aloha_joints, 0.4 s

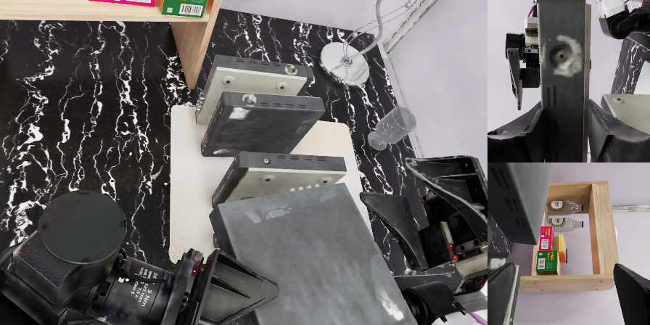R joints 5 27 31 -3 -78 -86, 152 -129 329, 11 99 0, 4 -1 100, 87. L joints -43 32 35 -14 72 93, 42 62 313, -42 -91 -7, -9 12 -99, 33. Camera 5 202 697, 42 -33 -85, -14 -94 29
[-0.753, 0.563, 0.605, -0.246, 1.249, 1.621, 0.37, 0.083, 0.469, 0.535, -0.052, -1.368, -1.506, 1.00]

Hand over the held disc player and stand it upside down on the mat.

[-0.749, 0.533, 0.503, 0.047, 1.393, 1.533, 0.00, 0.123, 0.484, 0.510, -0.031, -1.400, -1.569, 1.00]
